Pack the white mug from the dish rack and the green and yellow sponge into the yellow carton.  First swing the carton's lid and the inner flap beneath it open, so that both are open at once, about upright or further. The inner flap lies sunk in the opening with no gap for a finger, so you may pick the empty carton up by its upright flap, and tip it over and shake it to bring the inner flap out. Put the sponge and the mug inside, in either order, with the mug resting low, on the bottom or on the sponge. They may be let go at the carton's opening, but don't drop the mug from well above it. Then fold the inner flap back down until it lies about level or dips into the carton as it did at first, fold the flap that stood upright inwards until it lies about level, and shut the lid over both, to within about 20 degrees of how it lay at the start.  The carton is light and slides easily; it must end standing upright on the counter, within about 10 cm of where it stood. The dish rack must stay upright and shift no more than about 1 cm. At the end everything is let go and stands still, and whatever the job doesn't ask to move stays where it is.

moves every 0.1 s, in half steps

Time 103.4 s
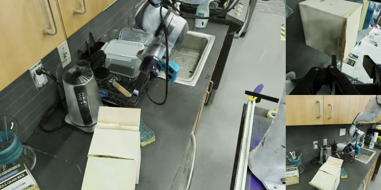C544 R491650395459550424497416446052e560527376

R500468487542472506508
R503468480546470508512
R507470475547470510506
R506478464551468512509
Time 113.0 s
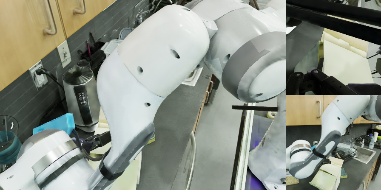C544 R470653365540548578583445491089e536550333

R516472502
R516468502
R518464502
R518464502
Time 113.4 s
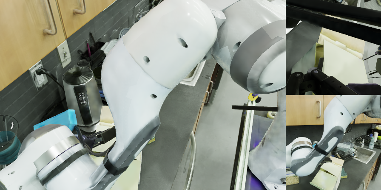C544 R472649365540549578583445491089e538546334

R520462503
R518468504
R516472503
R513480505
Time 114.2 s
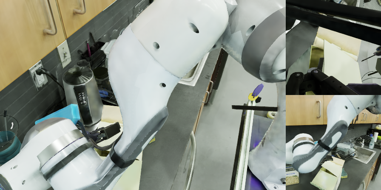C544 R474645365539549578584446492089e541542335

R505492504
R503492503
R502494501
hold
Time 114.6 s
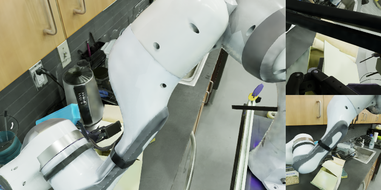C544 R475644365540547579583445491089e541542335

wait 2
R496502499
R496502499
R496502499
R496502499
R496502499
R496502499
hold
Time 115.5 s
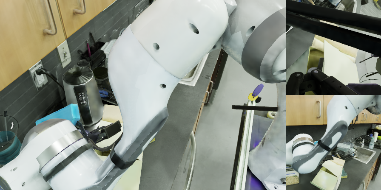C544 R474644365540547579583445491089e541542334

hold
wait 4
R500502500
R499506502
R497514501
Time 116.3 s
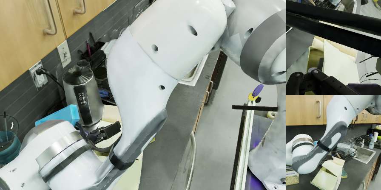C544 R474645365540546579583444491089e540543334

R497522503
R495530502
R495536502
R495534502
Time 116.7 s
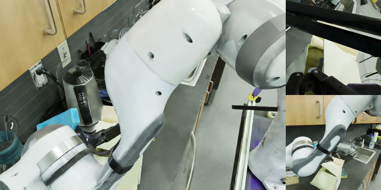C544 R475648365541545579582443490089e539545334

R495532502
R497516501
R499504502496500505500
R504488501494500504500
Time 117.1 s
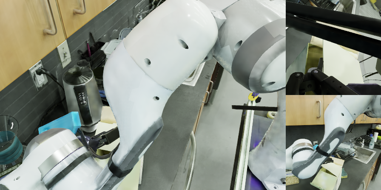C544 R475650365541545579581443490089e538546334

R508476501494500504500
R517462500494500504500
R526452499
R539444499
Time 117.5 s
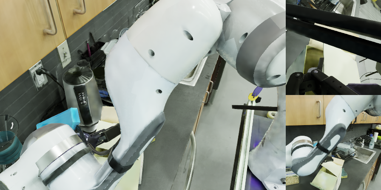C544 R475646364541546579582444490089e540544334

R549442500
R556442503
R564442504
R572444506494500504500
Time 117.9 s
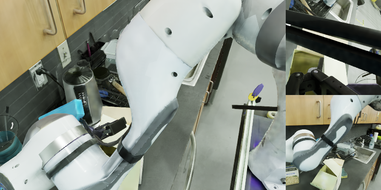C544 R479638364541546579582444490089e545537336

R580446507492502506500
R589452506488504509500
R596458504483506511500
R599470501478508515500
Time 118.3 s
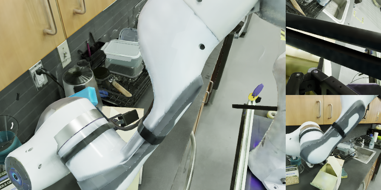C544 R488630364542548577583445490089e553529339

R598480499474510519500
R585490500477508517500
R570498499479506516500
R551504499485504514500
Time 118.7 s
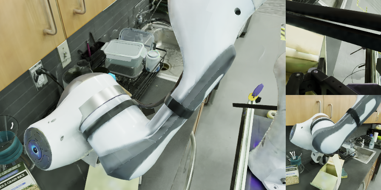C544 R498627364542556571585449490089e563521343

R535510497488502511500
R524512498491502507500
R518514496491502507500
R516514497492502506500
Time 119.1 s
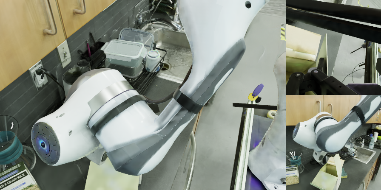C544 R500627364541557571586450491089e566520344

R514514496491502507500
R513508498494500506500
R509502499494500504500
R507498498
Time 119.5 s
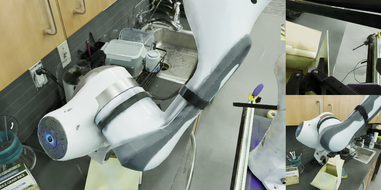C544 R501628364540561568587451492089e568518345

hold
hold
hold
R496504501
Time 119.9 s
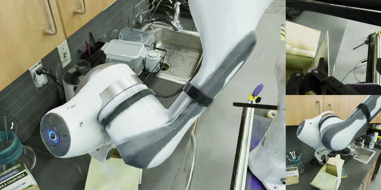C544 R502628364540562568587452492089e569518345

R496504501
R496504501
R496502501
R496502499
R496502499
R496502499
R496502499
R496500501
R494500500
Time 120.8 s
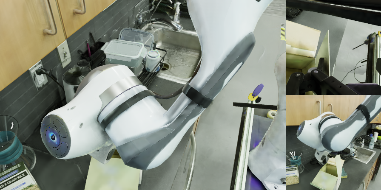C544 R502628364540561568587452492089e569518345

R494498500
R494498500
R496498501
hold
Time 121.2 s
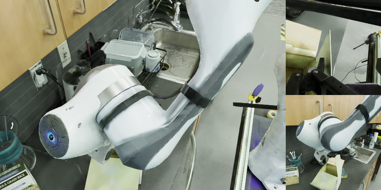C544 R501628364540562568587452492089e568518345

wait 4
R511498500500502500500
R520500498497502503500
R541502498492506506500
R561504494486508510500
R581508493479512516500
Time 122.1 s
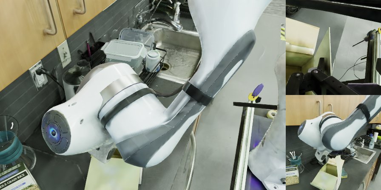C544 R504629363541564565587452492089e571517346

R594508493477514522500
R600514493474516525500
R602520494473516529500
R598528492473516529500
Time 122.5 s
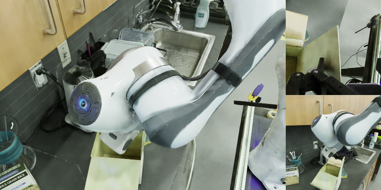C544 R514632362540575553590458492089e583513349

R596532493473516529500
R580528494477514524500
R567524496483512519500
R548514496488510515500
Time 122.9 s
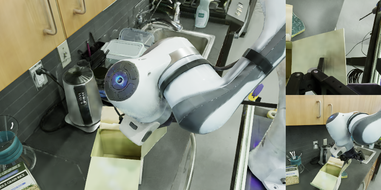C544 R523636361535583543593465491089e595510352

R533510497492506510500
R523506495495506509500
R516504497495504507500
R516504497498504506500
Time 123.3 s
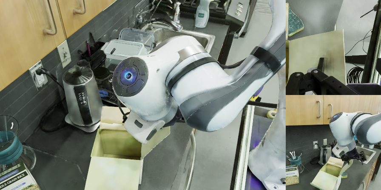C544 R525636361534584541594467491089e598510353

R515504499498504506500
R513502498498504506500
R510500497
R505500498
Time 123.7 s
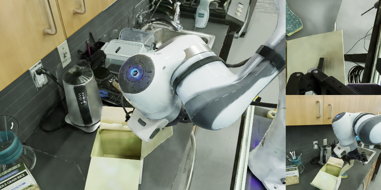C544 R526637361533586540594469489089e601510353

hold
hold
hold
hold
hold
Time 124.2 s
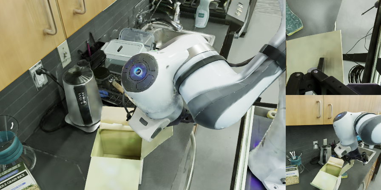C544 R527637361532586540595469489089e602510353

hold
hold
hold
R496500501505500504491
R494502500509500512491
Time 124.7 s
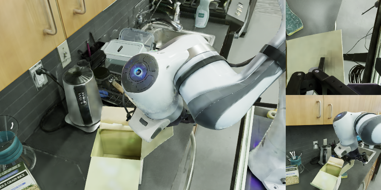C544 R526637360532586540595470488083e602510353

R487502500517500525485
R484500503527500539492
R484496503533500550485
R486492504536500555491
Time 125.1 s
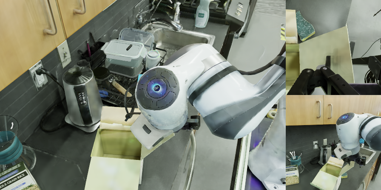C544 R523638359518585549598489484065e605510352

R485488505536500559485
R485488507536500559491
R482488509536500559485
R482488509538500560491
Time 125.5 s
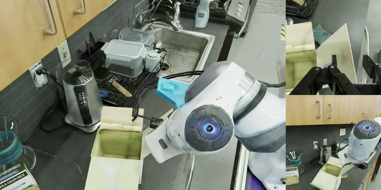C544 R520638358494577564596521484047e610510350

R480490510536500559490
R478490509535500557500
R480492510528500546500
R483492511524502534500
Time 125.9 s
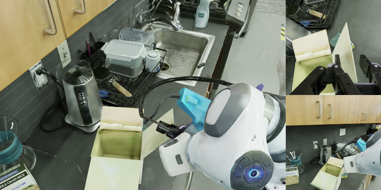C544 R518637358475562574587548488040e610510347

R487492512516502521500
R487490512513500511500
R489488513511500506500
R489486513509500503500
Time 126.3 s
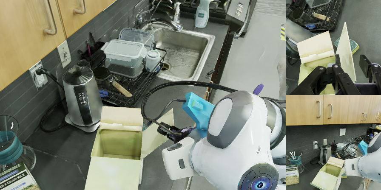C544 R518638358472559576584554489040e608510346

R490486511510500501500
R490486511508498501500
R491488507506498500500
R492492504
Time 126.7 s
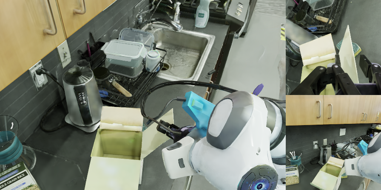C544 R517636359472556578583555491040e608510345

R493494502
R496498501
hold
hold
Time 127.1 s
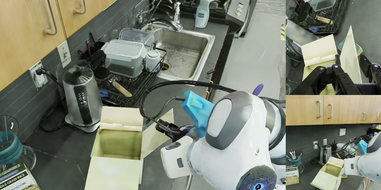C544 R517636359472556578583555491040e607510345

hold
R500500500500500500460
R500500500500500500460
R500500500500500500463
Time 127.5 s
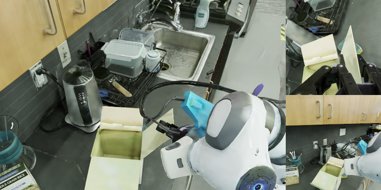C544 R517636359472556578583555491023e607510345

R500500500500500500473
R500500500500500500482
R500500500500500500491
hold
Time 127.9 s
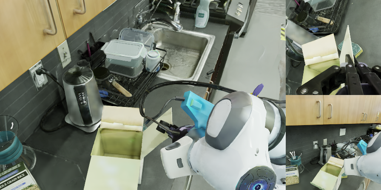C544 R517636359472556578583555491003e607510345

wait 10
R495500496
R489500494
R477500488500504500497
R464500481
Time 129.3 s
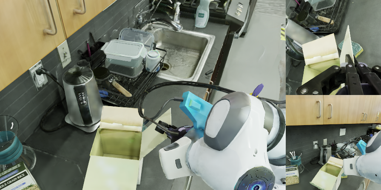C544 R515636358472556578583555491003e605510345

R451500476500508500497
R445502474500508500497
R442502473500510500497
R440504472501510503497
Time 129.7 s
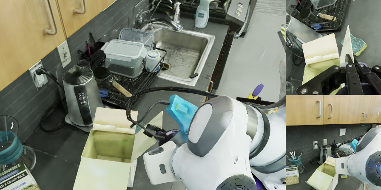C544 R508635355474556579583554488003e597511344

R440504472501510503497
R440504472501510503497
R442504473501510503497
R444504474501510503497
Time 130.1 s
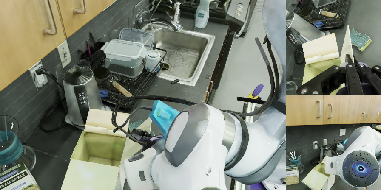C544 R500635351478556579583554485003e587512344

R454502480501508503497
R464502483501506503497
R478502490
R487502493
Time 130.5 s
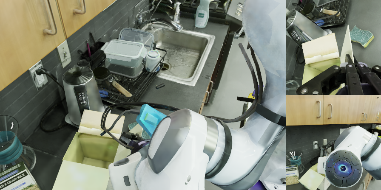C544 R495636349480557580583554483003e580514344

R495502496
hold
hold
hold
